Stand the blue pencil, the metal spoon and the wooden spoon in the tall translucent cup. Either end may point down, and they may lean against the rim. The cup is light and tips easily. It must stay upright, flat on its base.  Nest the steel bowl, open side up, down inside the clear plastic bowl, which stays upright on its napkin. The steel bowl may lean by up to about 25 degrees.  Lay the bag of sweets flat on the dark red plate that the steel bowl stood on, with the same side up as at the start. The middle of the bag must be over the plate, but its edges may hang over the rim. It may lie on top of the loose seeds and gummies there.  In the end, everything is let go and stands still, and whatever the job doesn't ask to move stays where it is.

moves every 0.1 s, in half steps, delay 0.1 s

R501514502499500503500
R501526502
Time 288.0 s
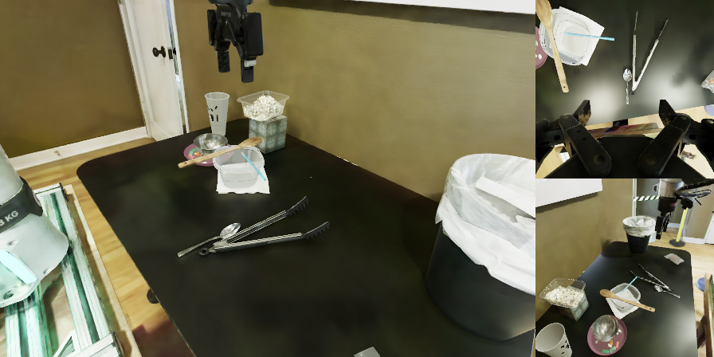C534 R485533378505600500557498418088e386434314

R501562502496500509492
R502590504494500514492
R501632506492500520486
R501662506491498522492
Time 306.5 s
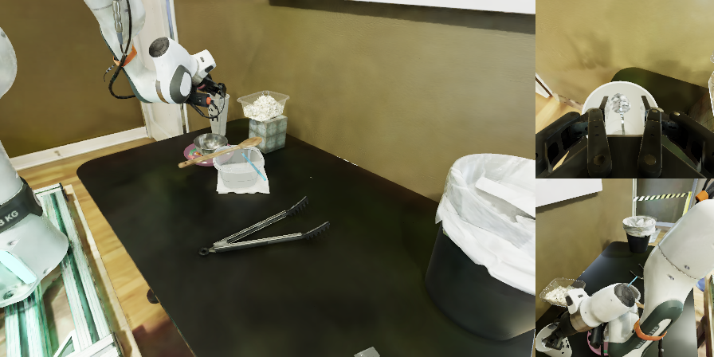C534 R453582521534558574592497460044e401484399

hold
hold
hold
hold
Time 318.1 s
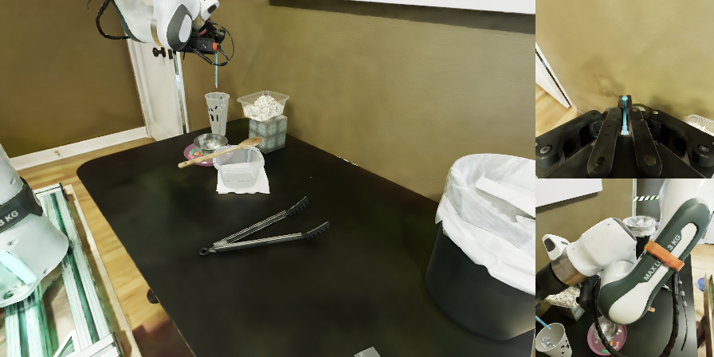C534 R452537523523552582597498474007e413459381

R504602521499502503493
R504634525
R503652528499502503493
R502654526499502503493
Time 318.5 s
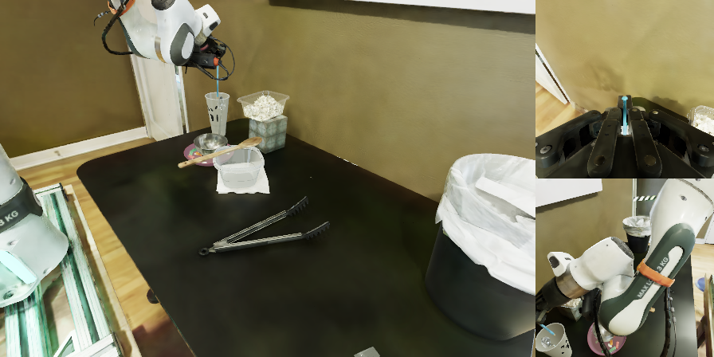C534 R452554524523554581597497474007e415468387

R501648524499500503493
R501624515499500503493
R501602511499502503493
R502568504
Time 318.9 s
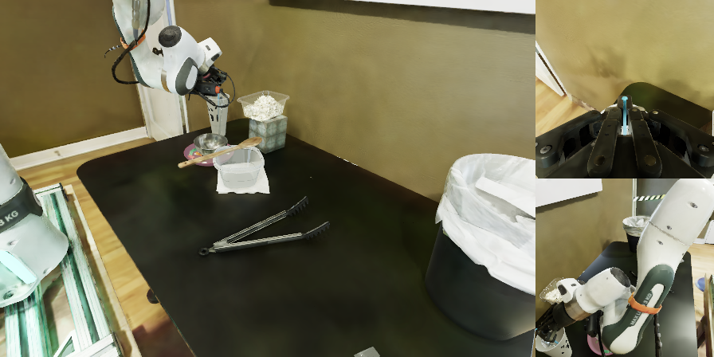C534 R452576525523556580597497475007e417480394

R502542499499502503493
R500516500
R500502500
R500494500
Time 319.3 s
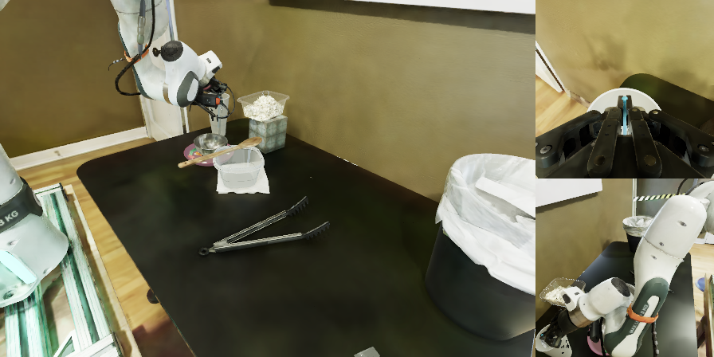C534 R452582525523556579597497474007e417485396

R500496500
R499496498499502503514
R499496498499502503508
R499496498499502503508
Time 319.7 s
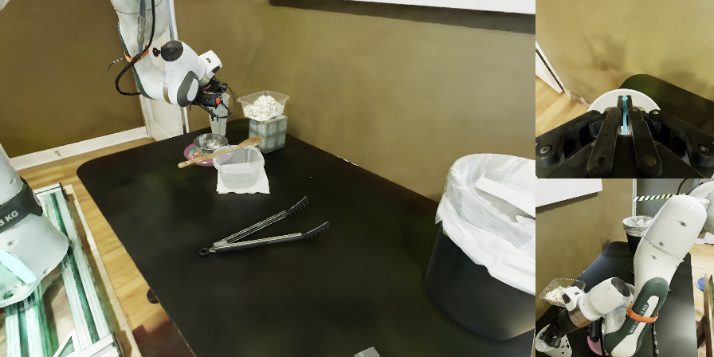C534 R452582525523556579597497474011e417485396

hold
hold
hold
hold
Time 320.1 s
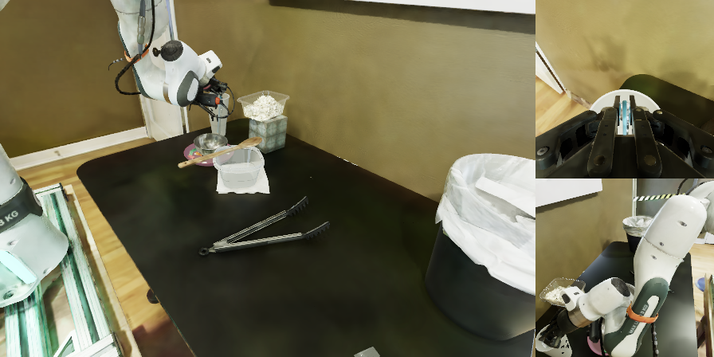C534 R452582525523556579596498474014e417485396

hold
hold
R500502496
R500502496
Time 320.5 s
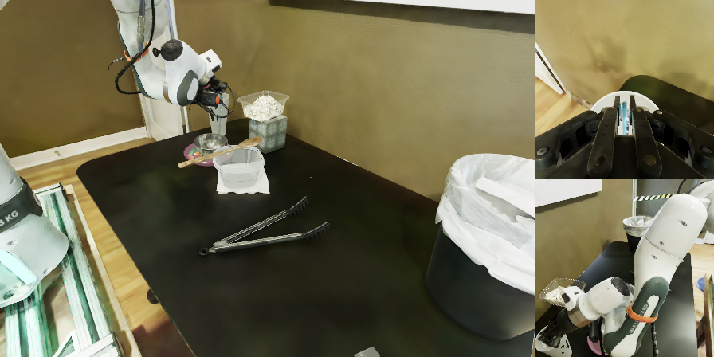C534 R452581525523556580596498474014e417485396

R500504496
R500502496
R500502496
hold
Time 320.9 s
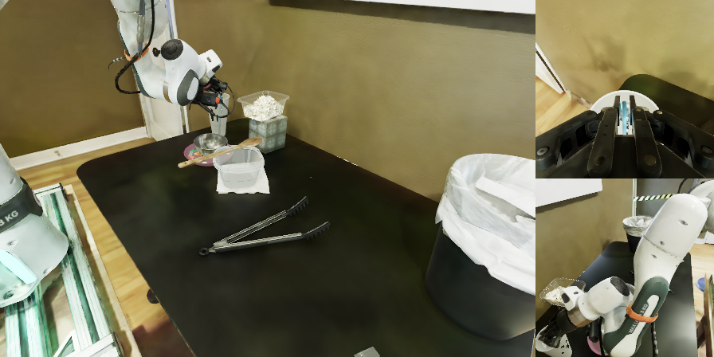C534 R452582525523557579596498473014e417484396

hold
R497494490
R496488484
R493472468
R490458454
R499446427491502504505
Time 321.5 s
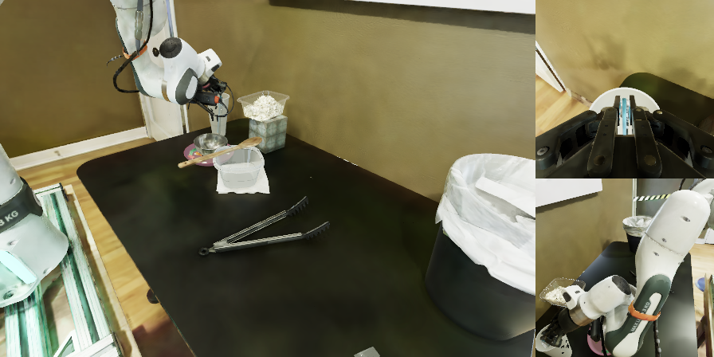C534 R451580522523558579596498474014e417480394

R510438403482506509505
R530444377465510520509
R546450356451514527505
R559464336437520539511
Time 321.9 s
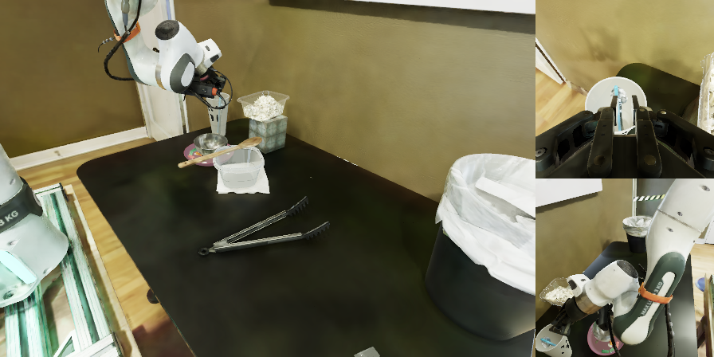C534 R454574511522567571595500470023e417469387

R566474324429524545506
R563490318426526553513
R561504324425528556508
R560528338428528561511
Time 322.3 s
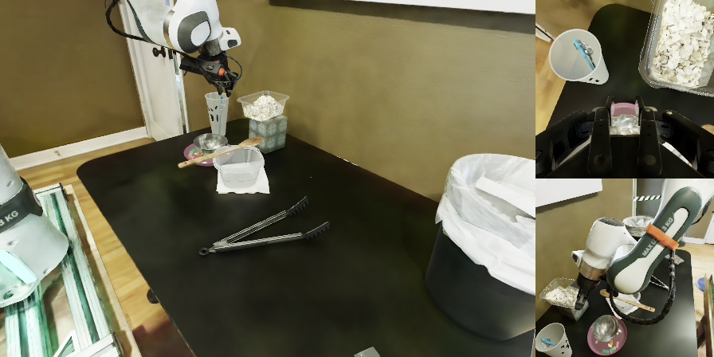C534 R465572480507594532589510455038e419453372

R565546358429528563500
R570570382434526565505
R579590402438524565500
R578604432450522556500
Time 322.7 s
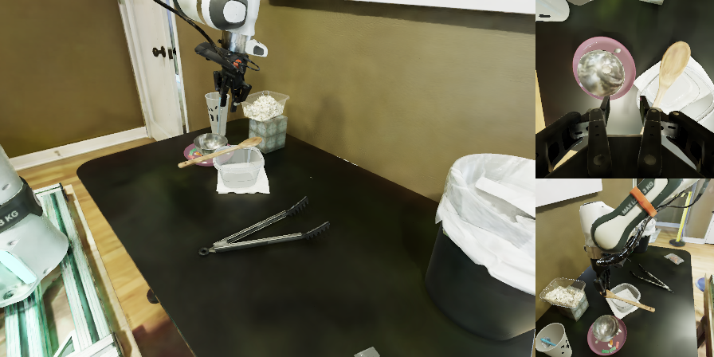C534 R470575455479598500578516439043e426453368

R576610451458518550500
R560596477471514537500
R547576492479508526500
R534550510491504513500
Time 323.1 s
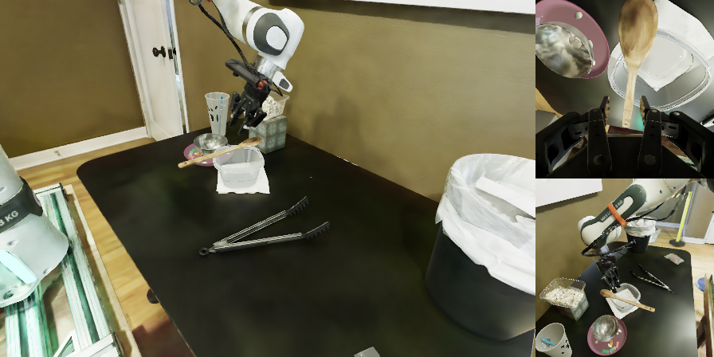C534 R477587442454587481567520429044e439468375

R527528522496502506500
R522516527
R520512526
R521514523
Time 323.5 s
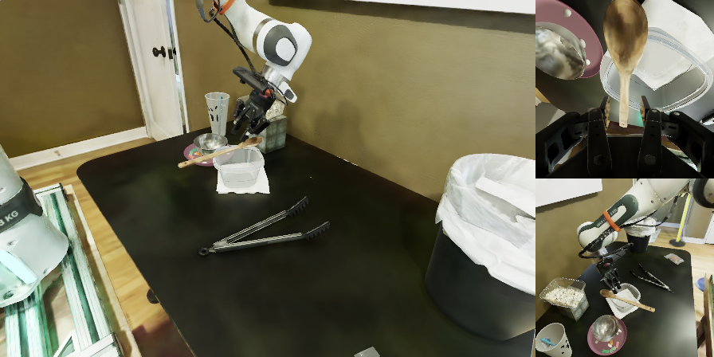C534 R479590441450584478566521427044e443475378

R520516521
R516516519
R514512515
R512504510
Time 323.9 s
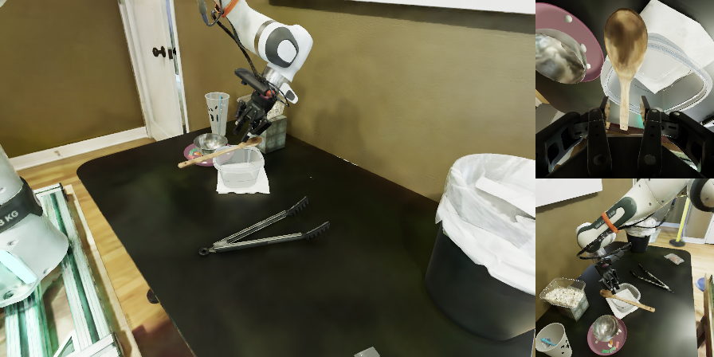C534 R480592443450584479565521427044e444477378

R507498505
R504494500
R501494497
R498496496
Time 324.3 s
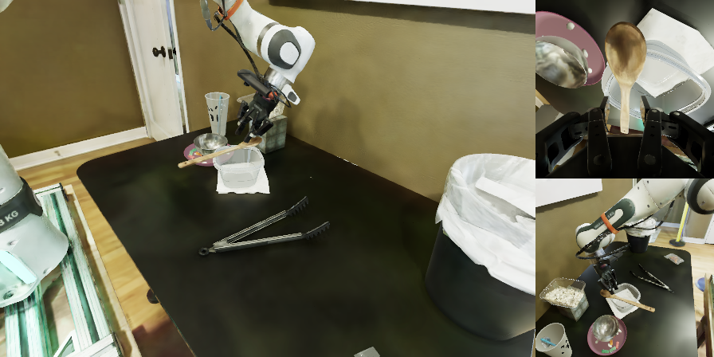C534 R481593444449584480565522427044e445479379

R496498496
R497498495
R497498495
R499498494
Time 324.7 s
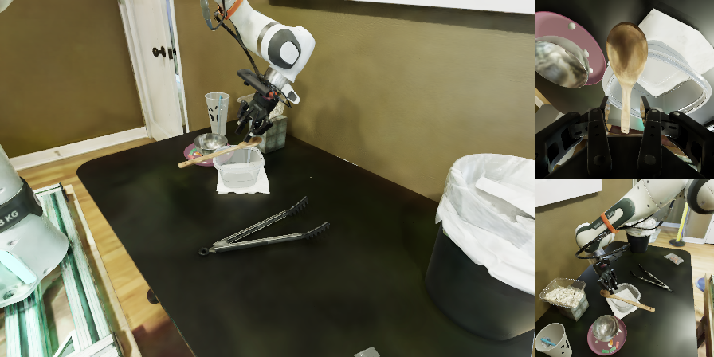C534 R481592444449584480565522427044e445479379

R499498494
R499498494
R497498495
R498498496
R496498497
R496498497
R496498497
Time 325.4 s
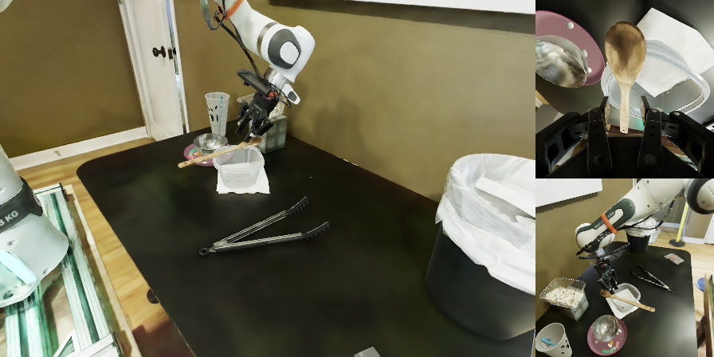C534 R481593444449584479565521427044e445479378

R499498498
hold
hold
hold
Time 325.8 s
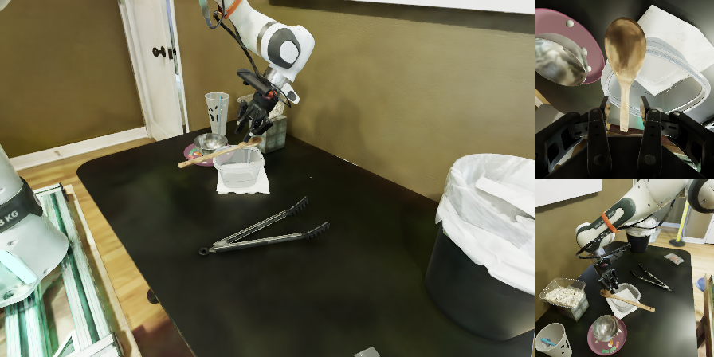C534 R481592443449584479565521427044e445478378

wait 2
R496510502
R494520501
R483538497
R473554496
R472556494
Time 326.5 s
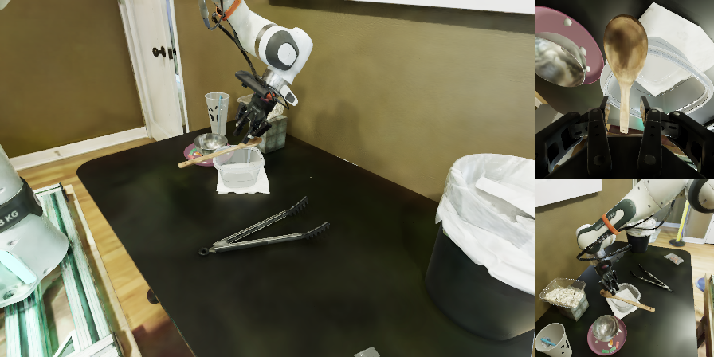C534 R479595443450584479565521427044e445478379

R471550492
R482532496
R492518497
R498508501
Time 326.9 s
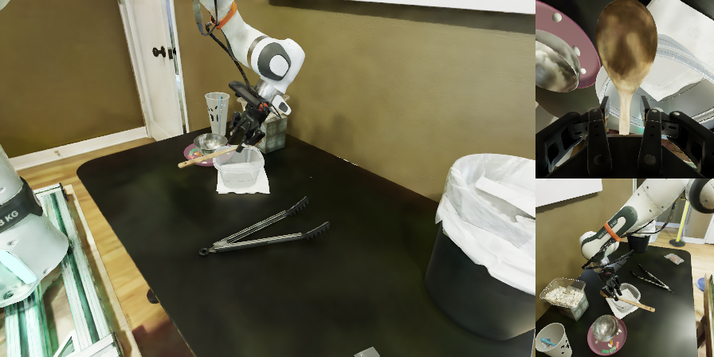C534 R475601441450584478565520427044e444478379

R502502504
R503500505504502500460
R503500505504502500460
R502500504504502500460
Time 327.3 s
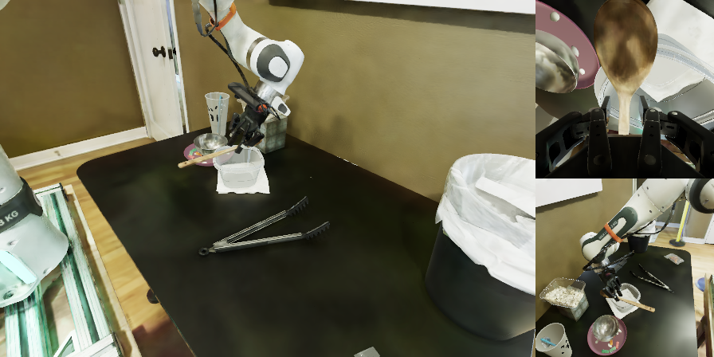C534 R475601441450584478565520427036e444478379

R500500504503502501469
R499500503503502501478
R499500503503500501479
R499500503503500501479
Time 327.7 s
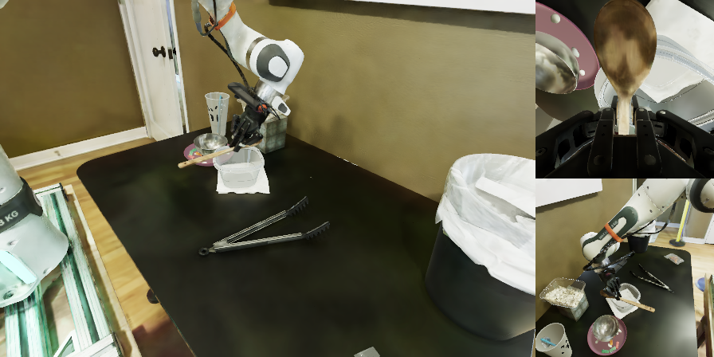C534 R475601441451584479565520427020e444478379

hold
hold
hold
hold
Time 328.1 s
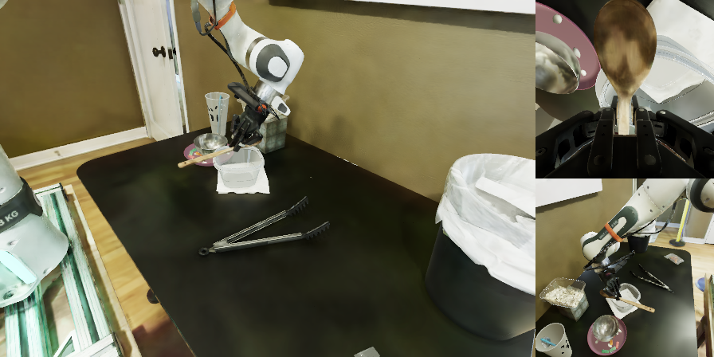C534 R475601441450584480565521427020e444477379

R500492500
R499482498
R491454504506498495490
R485428510512496492490
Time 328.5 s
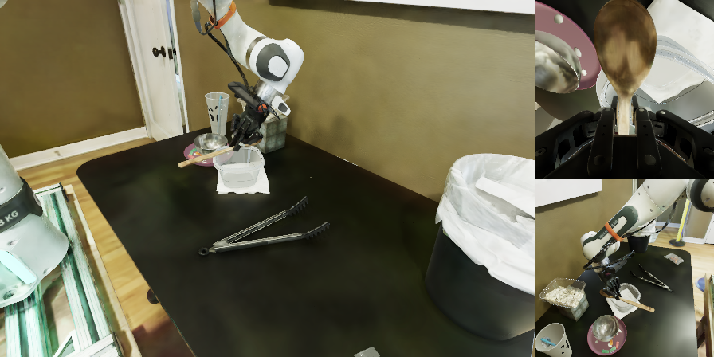C534 R475600442451585480565521427020e443475378

R471392530524490481490
R460366545533484472490
R446346565544478462490
R438336576552474456490
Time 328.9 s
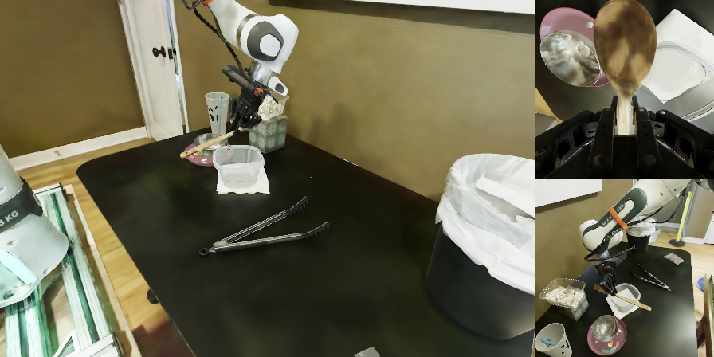C534 R473584450462592492572524435020e435463372

R435334584555472454490
R438338585555472454490
R443342587555474454490
R448348593554474457490
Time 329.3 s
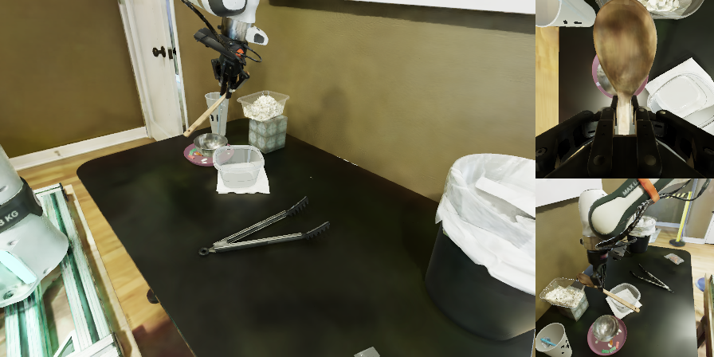C534 R466562465482597515584523450020e423448362

R451354603554474457490
R451360612555474459490
R450372628555472459490
R447384641556472461490
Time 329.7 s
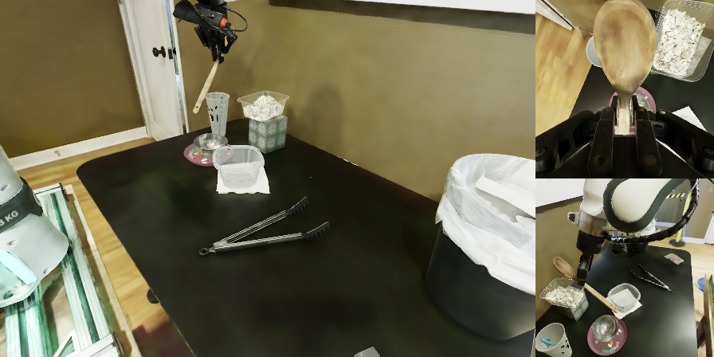C534 R458537484502589546594514470020e413441355

R445414658554474461490
R442438670554474464490
R446476668546476468490
R454502666540480473490
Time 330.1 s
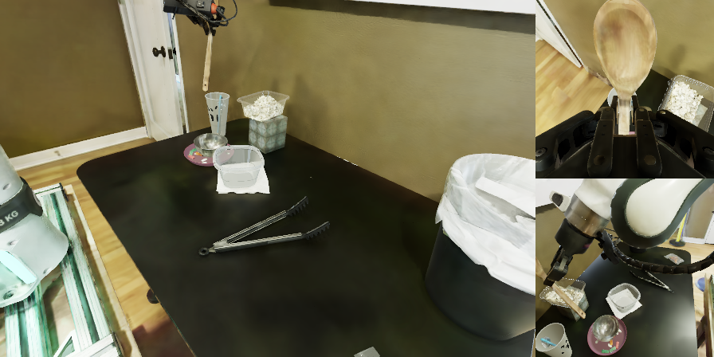C534 R450524502510573567598502483020e411442357

R472518640530486480490
R483522614522488487490
R495516583513492491490
R501506560508494494490
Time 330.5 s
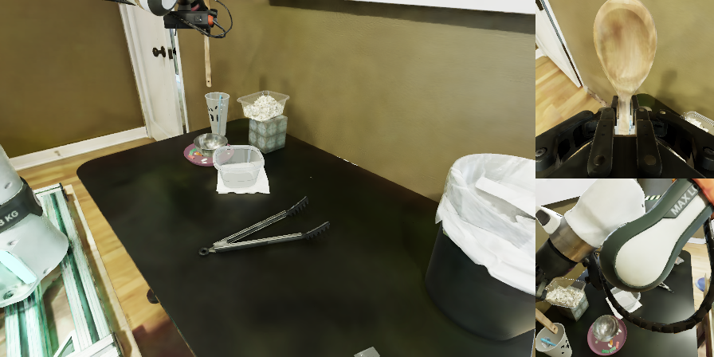C534 R443526517512561579599494489020e413448367

R505498545505496497490
R501494538
R498496532
R500500531
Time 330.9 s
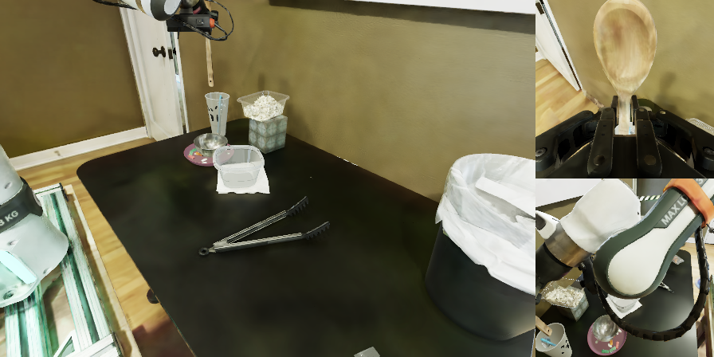C534 R444526519513559579599493489020e414450370

R500502527
R502502521
R502502513
R501498506
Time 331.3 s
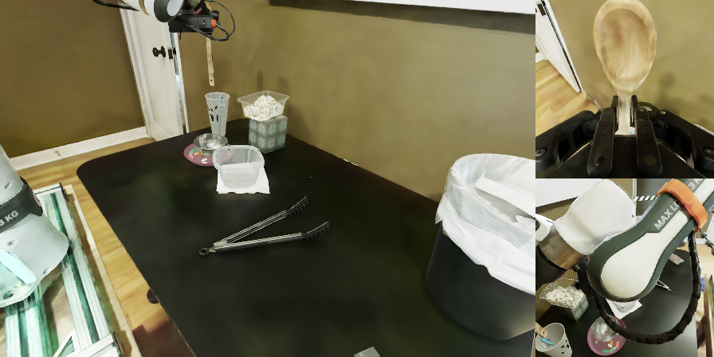C534 R444526523512558580599493490020e415452372

hold
R498498496
R497500495
R498500492
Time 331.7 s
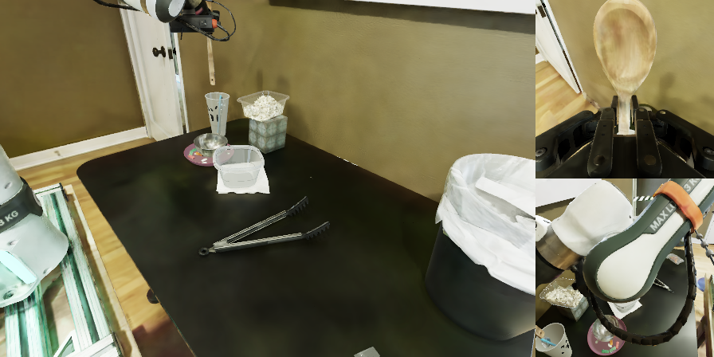C534 R444526524512558580599493491020e416452373

R498500492
R499500494
R499500494
R499498494
R499498494
R499498494
R501512497
R500528500
R502568508
R504604516498500501490
R505640522
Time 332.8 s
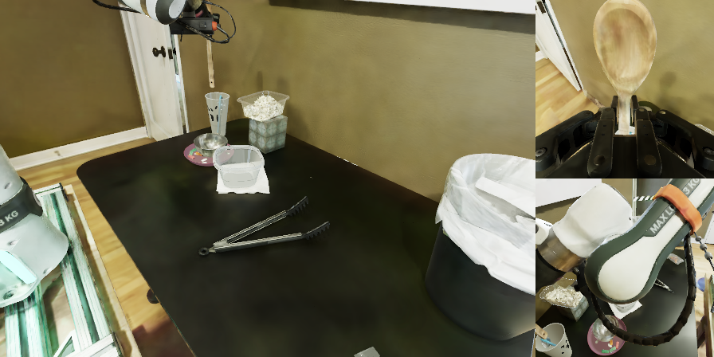C534 R444532523511561579599494491020e417455375

R509660527504502503490
R505662529504502500490
R504654530504502498490
R499634530504502491490
